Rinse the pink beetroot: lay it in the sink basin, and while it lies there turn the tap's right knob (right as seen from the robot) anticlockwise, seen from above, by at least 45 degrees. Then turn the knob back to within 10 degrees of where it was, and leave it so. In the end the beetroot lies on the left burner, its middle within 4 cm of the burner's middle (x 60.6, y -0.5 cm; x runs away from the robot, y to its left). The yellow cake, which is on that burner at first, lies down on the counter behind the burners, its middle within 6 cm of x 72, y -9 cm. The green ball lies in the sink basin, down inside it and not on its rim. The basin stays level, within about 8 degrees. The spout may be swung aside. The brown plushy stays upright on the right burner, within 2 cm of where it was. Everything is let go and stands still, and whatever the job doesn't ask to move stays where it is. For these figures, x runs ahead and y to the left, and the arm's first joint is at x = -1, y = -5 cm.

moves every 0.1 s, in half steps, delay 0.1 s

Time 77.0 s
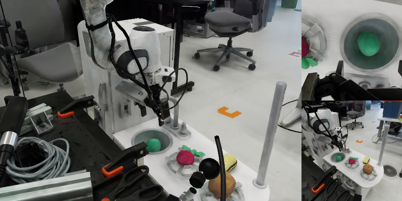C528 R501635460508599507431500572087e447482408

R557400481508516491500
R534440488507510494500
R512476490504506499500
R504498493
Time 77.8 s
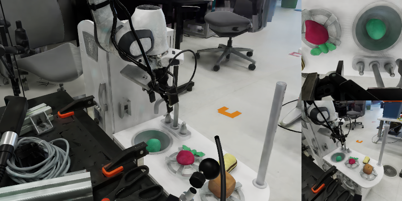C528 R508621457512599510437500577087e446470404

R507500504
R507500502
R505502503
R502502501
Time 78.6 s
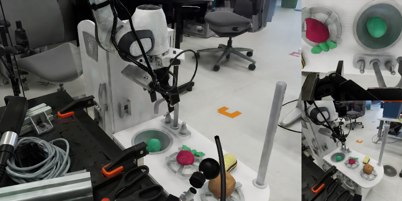C528 R509620457513599511437500577087e447470404

hold
hold
hold
hold
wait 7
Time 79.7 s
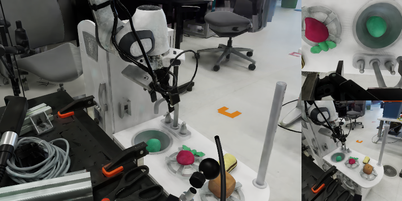C528 R509621457513599511437500577087e447470404

hold
hold
hold
hold
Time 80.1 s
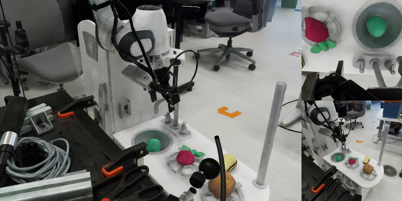C528 R509621457513599511437500577087e447470404

hold
hold
hold
hold
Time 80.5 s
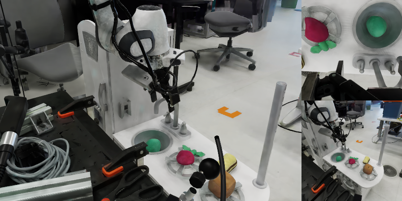C528 R509621457513599511437500577087e447470404

hold
hold
hold
hold
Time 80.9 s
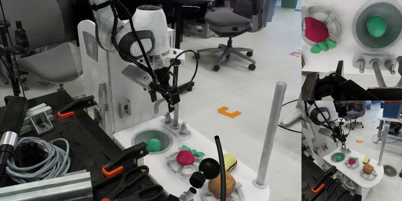C528 R509621457513599511437500577087e447470404

done
